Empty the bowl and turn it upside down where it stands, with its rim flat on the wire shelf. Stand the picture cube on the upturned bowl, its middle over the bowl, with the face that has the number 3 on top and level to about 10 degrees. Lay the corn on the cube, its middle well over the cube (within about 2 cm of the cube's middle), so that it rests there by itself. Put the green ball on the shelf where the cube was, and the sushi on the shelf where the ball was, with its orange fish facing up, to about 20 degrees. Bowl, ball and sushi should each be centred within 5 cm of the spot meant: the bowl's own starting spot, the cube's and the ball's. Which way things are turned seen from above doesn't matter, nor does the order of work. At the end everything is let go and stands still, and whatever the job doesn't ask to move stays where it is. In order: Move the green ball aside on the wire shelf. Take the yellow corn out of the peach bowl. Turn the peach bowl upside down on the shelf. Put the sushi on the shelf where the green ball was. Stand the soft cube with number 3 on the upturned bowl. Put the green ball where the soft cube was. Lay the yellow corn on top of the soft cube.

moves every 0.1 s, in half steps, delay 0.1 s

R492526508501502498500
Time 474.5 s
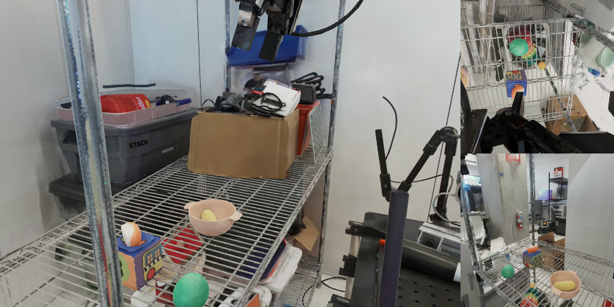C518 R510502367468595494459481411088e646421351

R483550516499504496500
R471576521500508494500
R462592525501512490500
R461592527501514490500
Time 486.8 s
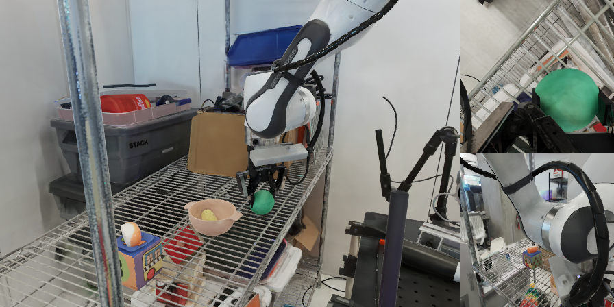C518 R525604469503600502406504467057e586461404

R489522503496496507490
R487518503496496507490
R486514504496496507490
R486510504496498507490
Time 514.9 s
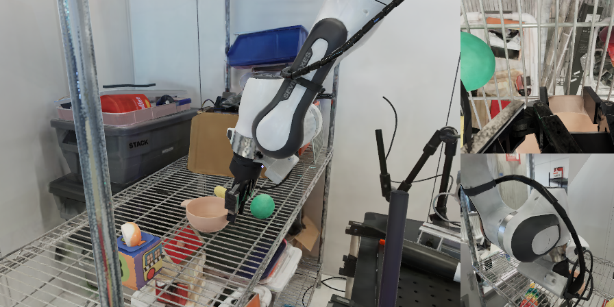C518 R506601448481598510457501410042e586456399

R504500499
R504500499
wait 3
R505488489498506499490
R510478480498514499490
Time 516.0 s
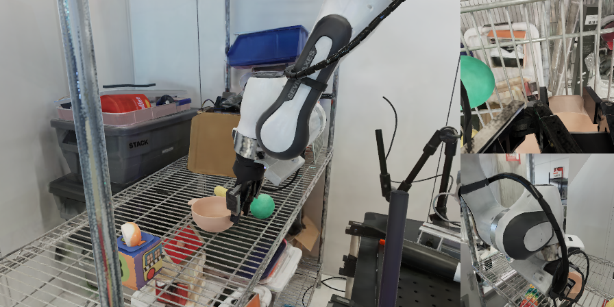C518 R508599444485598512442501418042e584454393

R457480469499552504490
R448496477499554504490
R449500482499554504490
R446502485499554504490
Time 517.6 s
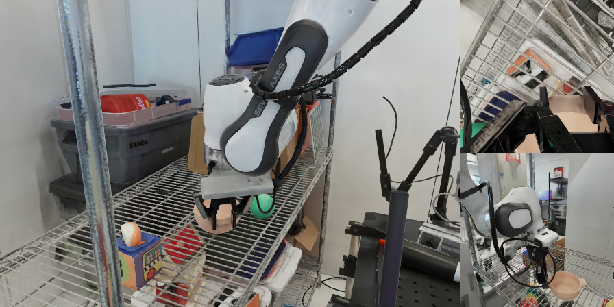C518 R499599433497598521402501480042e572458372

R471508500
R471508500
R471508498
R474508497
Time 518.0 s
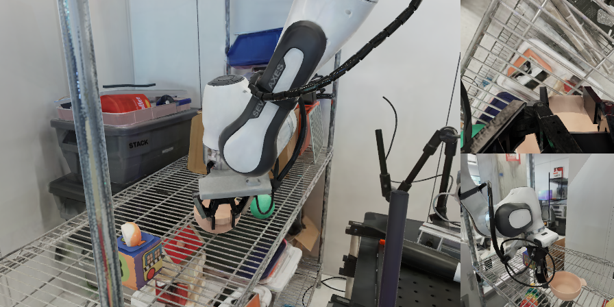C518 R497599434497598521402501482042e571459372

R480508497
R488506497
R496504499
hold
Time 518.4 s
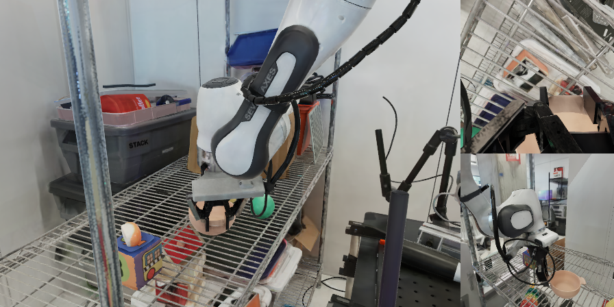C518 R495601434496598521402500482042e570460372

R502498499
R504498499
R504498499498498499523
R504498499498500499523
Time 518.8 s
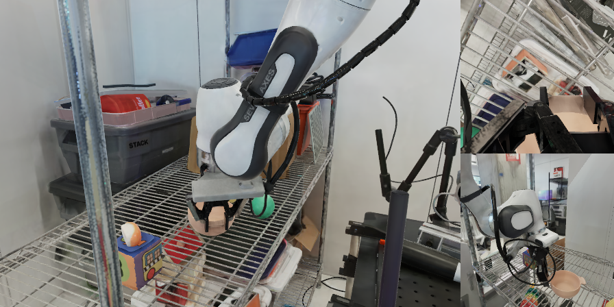C518 R495601434496598521402500481042e570461372

R504498499498500499523
R502496499498500499515
R502496499498500499506
R501496498
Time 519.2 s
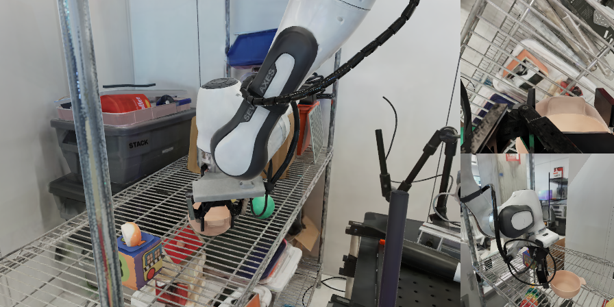C518 R495601434497598521402501481064e570461372

R501496498
R499496498
R501496498
R501496498
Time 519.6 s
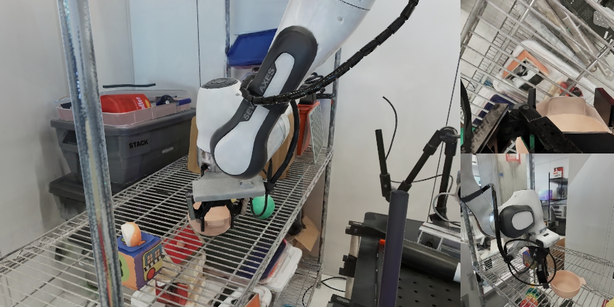C518 R495601434496598520402500481064e570461372

R501496498
hold
R503500503508500502500
R506502508516500502500
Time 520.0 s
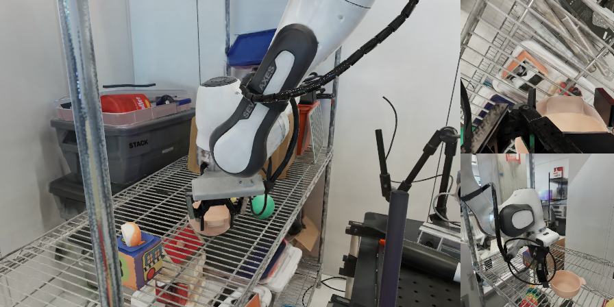C518 R495600433496598520402500481064e570460371

R506498510531500507500
R503494513547500509500
R501494511557502512500
R496494507561500513500
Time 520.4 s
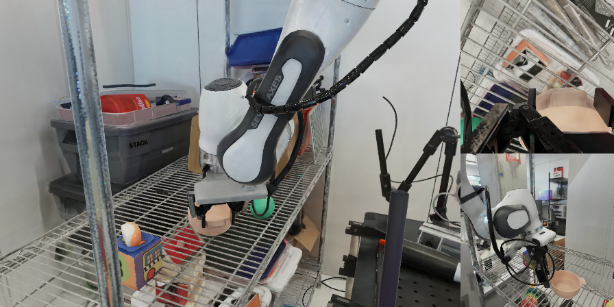C518 R496599435494594533402501481064e568462362

R490496512565500514500
R486494519567498514500
R476494527562496515500
R465490528556494516500
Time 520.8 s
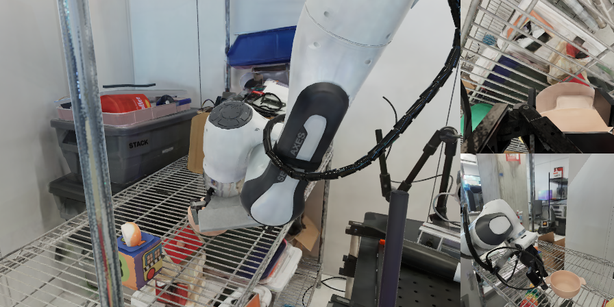C518 R498600435493582556401503483064e565472342

R458488530550494516500
R455484527539494515500
R460482518536492514500
R464480511535492516500
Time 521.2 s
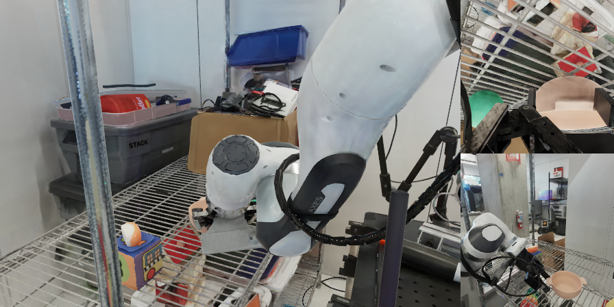C518 R498601438492571570401504484064e564485328

R463480504527492514500
R463478498522490512500
R459478497515490513500
R459476497511490511500
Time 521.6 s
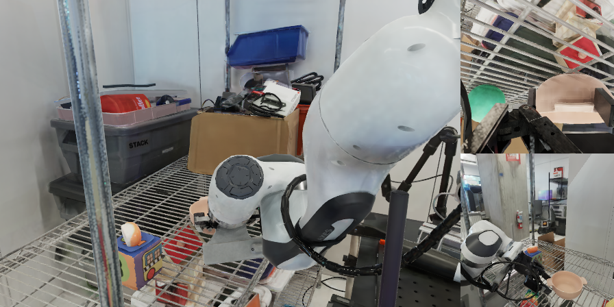C518 R499602439491565575401505484064e565493323

R459474497509492511500
R460474495507492510500
R467480493506494508460
R477490492505494505460
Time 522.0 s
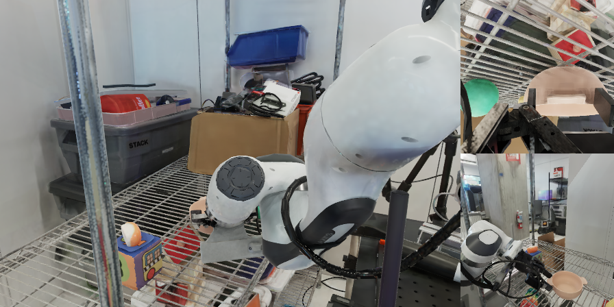C518 R495599439487563577402502482062e565494321

R489498495503496503460
R498502499502498501460
R501504502500500500460
R503502503500502500460
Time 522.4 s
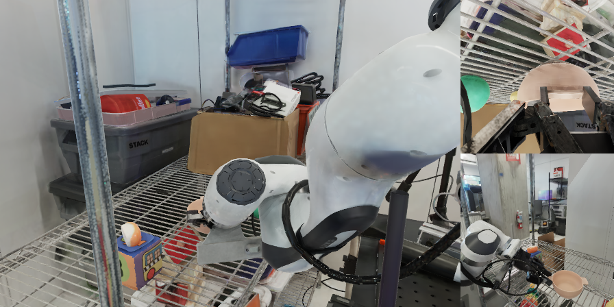C518 R494598438485561578402500480041e566496320

R501502502498502499460
hold
hold
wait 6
R503502497
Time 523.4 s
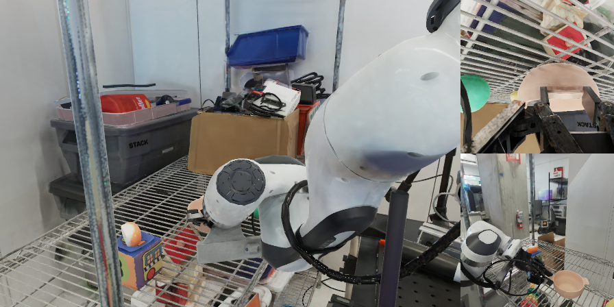C518 R493598439485561578402500481041e566496320

R504502495
R502502494
R502502494
R504502495
R504502495
R504502495
R504502495
R504502495
R503502497
R503502497
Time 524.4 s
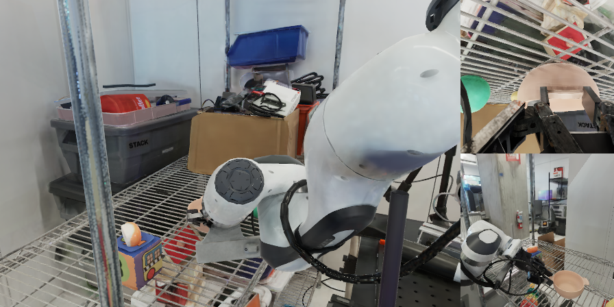C518 R493598438485561578402500481041e566496320

R502502499
R502502499
R504502499
R504502501
R504502501
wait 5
R502502501500500500514
R502502501500498500513
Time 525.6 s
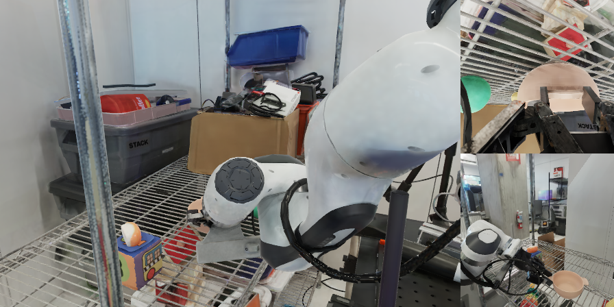C518 R494598438486562577402501481041e566495320

R502502501500498500513
R497498503502498501507
R488488505
R486484506
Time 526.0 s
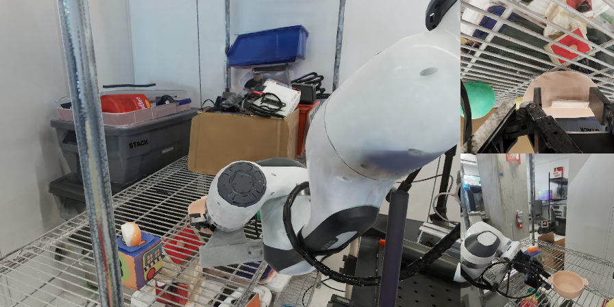C518 R495600437486563577402501481054e566495320

R488484507
R490486506
R493492504
R496496501
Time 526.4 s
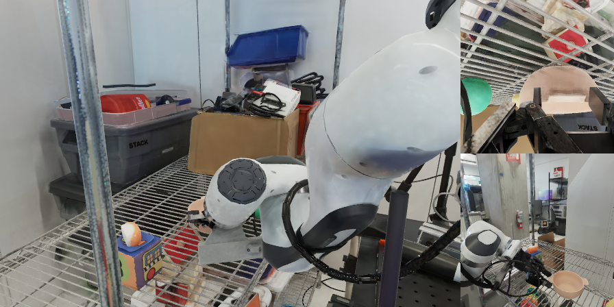C518 R494599438485562577402500481054e566495321

hold
R498500501
R496500505
R498500508
R497502512
R499502510
R499504510
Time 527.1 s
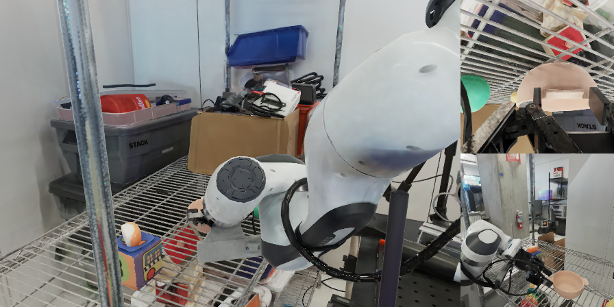C518 R494598439485562577402500480054e566495321

R499504510
R500504508
R498504508500500500460
R498504508500500500460
R498504508500500500460
R498504506500500500460
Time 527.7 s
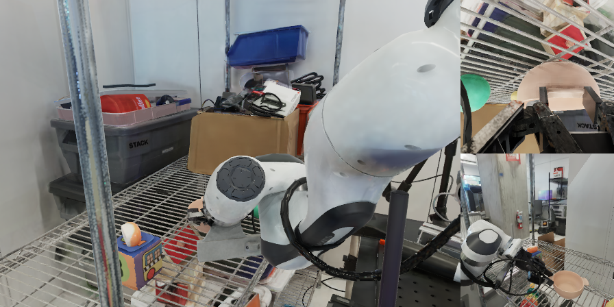C518 R494598439485562577402501481042e565495321

R499504504500500500460
R498506499500500500460
R499506498
R501504498
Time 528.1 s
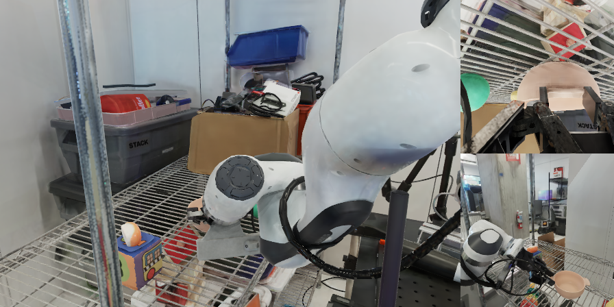C518 R493598440485562577402501481042e565495322

R501504498
R501504498
R501504498
R501504498
R501504498
R501504498
R501504498
R501504498
R501504498
R501504498
R500492500
R499482502
R497458520500494492490
R494434538501490488490
R489410568500484479490
R488396588499480473490
R485392598496478470490
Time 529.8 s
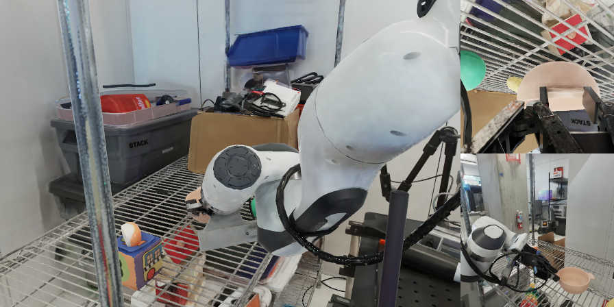C518 R492590447485560579404511473042e564491327

R485392598494476469490
R487410577492480475490
R489426555493484479490
R494452523497472466490
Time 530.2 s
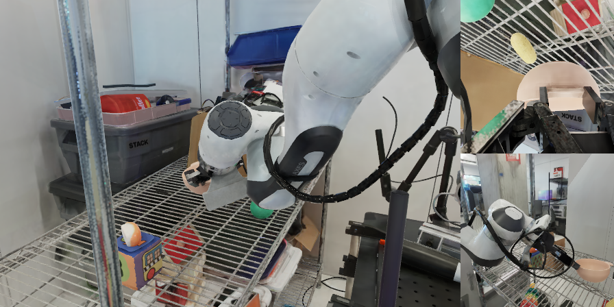C518 R489577463485561577410524463042e562482339

R498476499501460451490
R502490484506442427490
R505494483511430410490
R506492485513420400490
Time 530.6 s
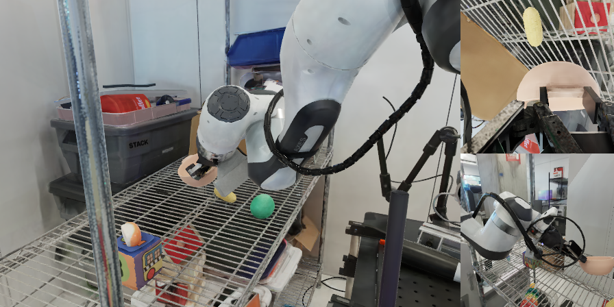C518 R488576464484562577436552444042e562477344

R507488491515418394490
R508486494516416392490
R508484494516416392490
R506482493516416392490
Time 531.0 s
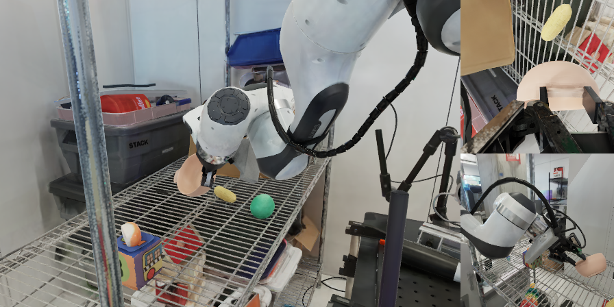C518 R488577464484563576502577437042e563473349

R506480493517416393490
R506480493517414393490
R506480493517414393490
R508482494519414393490
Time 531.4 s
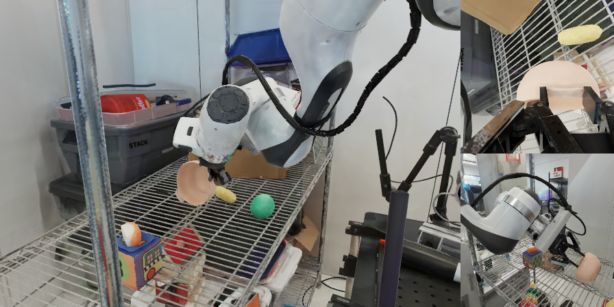C518 R488577464484563576568563462042e564468355

R508482494519414393490
R508482494516424405490
R508482494515434417490
R508490492510454441490
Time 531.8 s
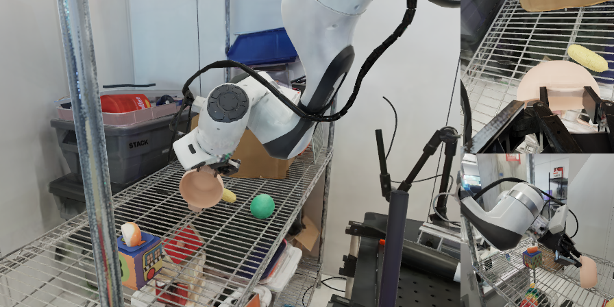C518 R488576464484564575598521503042e566464360

R510498493507470460490
R514512479505482474490
R518524466505488481490
R523530446508494488490
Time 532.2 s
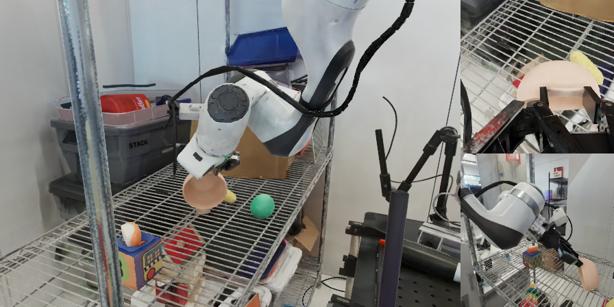C518 R487577463483564575598504518042e567463361

R531538428509498490490
R537554413508502494490
R541566406507504498490
R544580410508506500490
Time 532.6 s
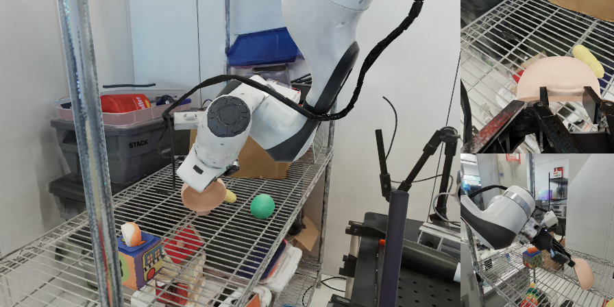C518 R487580453483562577597500522042e566465356

R547588422508508502490
R544592438510508503490
R542584454510508503490
R535562472510506503490
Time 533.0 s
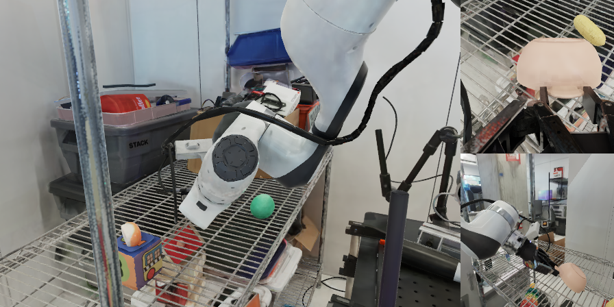C518 R491593441483560578598499522042e564470348

R528550483509506505490
R522540489507506504490
R517534492507506506490
R512530493507504506490
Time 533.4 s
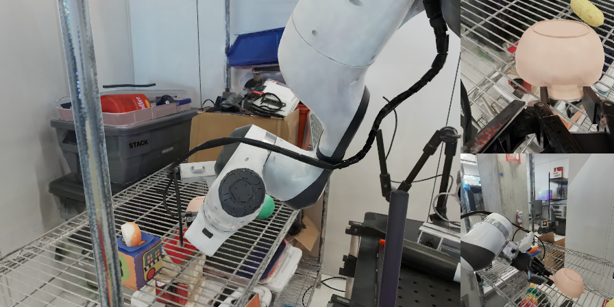C518 R493600438484558580598498521041e562476344

R512528493507504506490
R510524493507504504490
R510522494507504504490
R508522494505504505490
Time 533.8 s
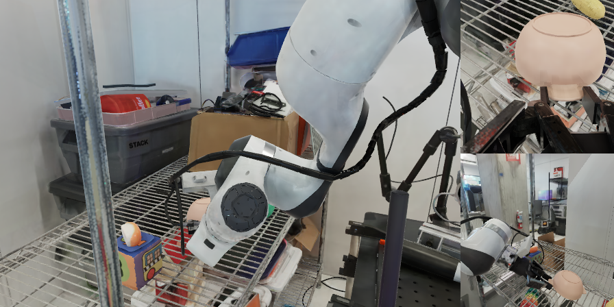C518 R493604438483557581598498522041e562479342

R508522494505506505490
R510518494505504505490
R510512494505504505490
R509506496505504505490
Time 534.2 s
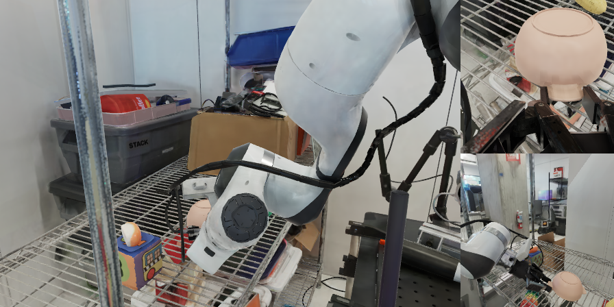C518 R494606437483556581598498521041e561481342

R509502496503504505526
R509500498503504505526
R509500498503504505526
R507498498503504503519
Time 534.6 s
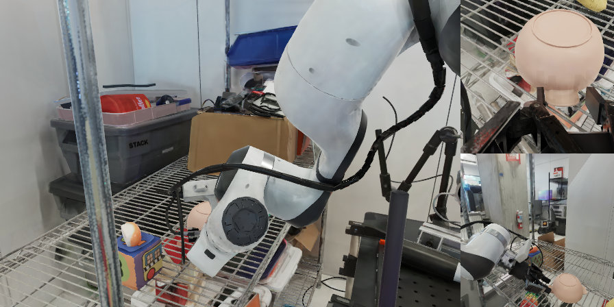C518 R494607437483556581598499521057e561482341

R506496500504504501510
R504494499
R504494499
R504496501
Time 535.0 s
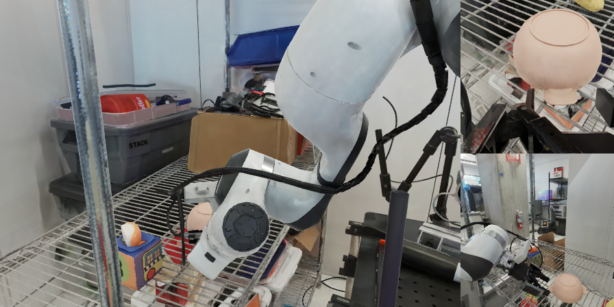C518 R494607437484554582598500520067e561482341

R504496501
R504498499
R504498499
R504498499
R504498499
R502498499
hold
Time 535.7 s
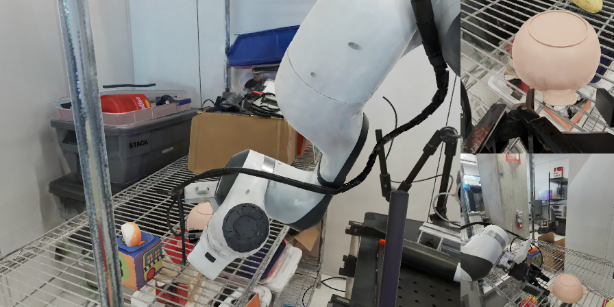C518 R494607437484554583598500519067e561482341

hold
hold
hold
hold
hold
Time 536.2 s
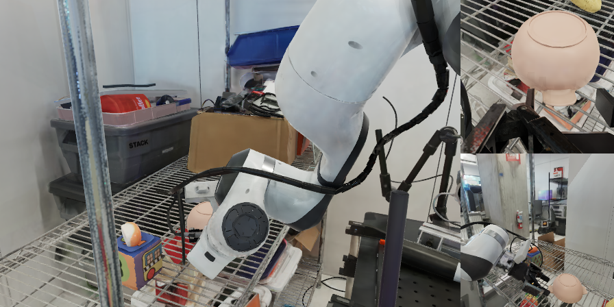C518 R494607437484554582598500519067e561482341

hold
hold
hold
hold
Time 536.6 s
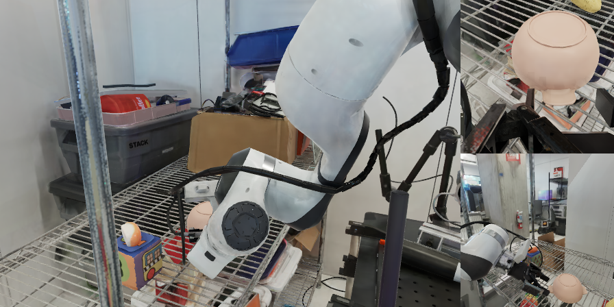C518 R495607436484555582598499519067e561481340

R509484490
R517468478
R516452465495502503500
R510442455490504506500
R500444454481510509500
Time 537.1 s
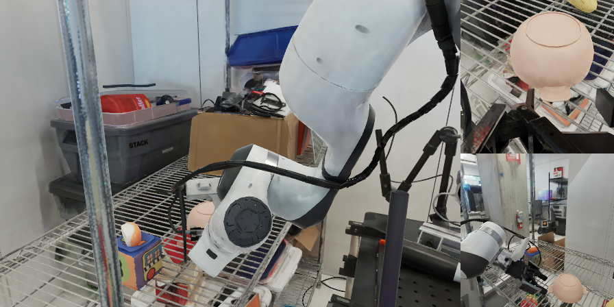C518 R496603433485556581598501518067e563476340

R492450460472514511500
R487458465463520515522
R483464472456522517522
R474466480451522518519
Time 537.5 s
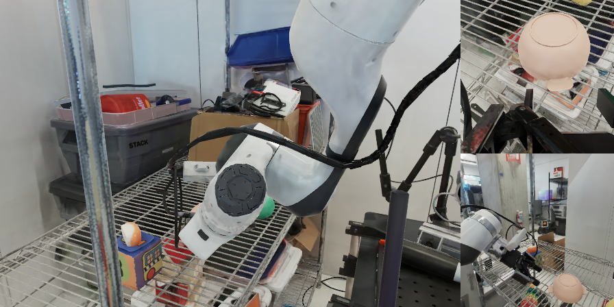C518 R494596426488566574599509509079e567466344

R465468484449522519510
R458468486448522521500
R454468487448522521500
R455470490450522521500
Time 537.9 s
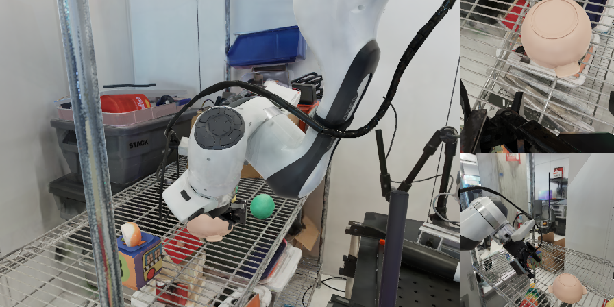C518 R489591423490582557598517493089e571456358

R458472493452522522500
R462476494454522523500
R463480492455524521500
R461484491455524521500
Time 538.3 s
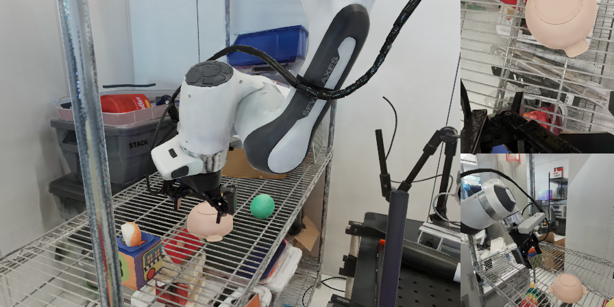C518 R484585420487592537595522476089e577451370

R458486493455524521500
R453498497455526521500
R448508500455528519500
R449510503453528518500
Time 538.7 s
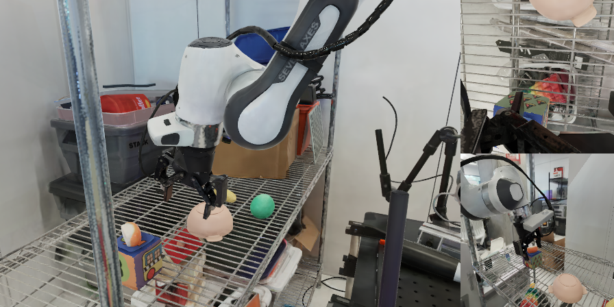C518 R478580416480597516589524461089e581449380

R449510503454528516500
R449510504454530516500
R448512506454530516500
R446514506453530518500
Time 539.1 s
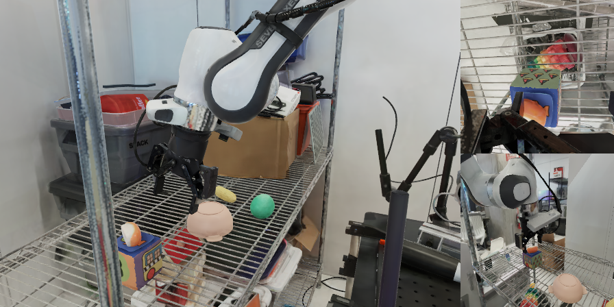C518 R472576413473596496581521446089e584451389

R446516506451530518500
R448518508452530516500
R451522511454530514500
R456526517463526513500
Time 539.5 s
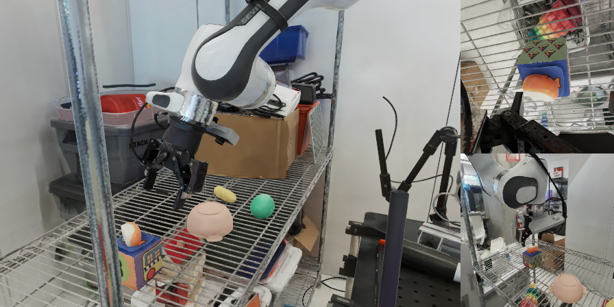C518 R466572409464591478573513433089e587454397

R462530518468524510500
R465534521473520507500
R469534522476520506500
R470534525478520506500
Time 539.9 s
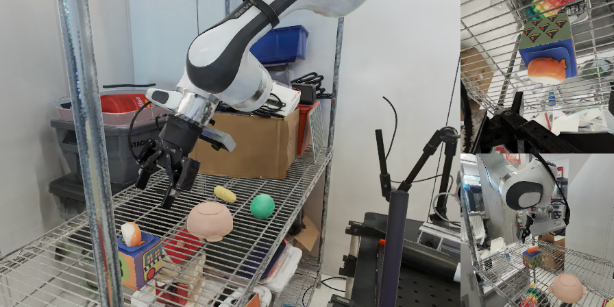C518 R462571407458585469569508428089e588457402

R475534528480518505500
R484534527480518505500
R491534526478518504500
R494536528482516503500
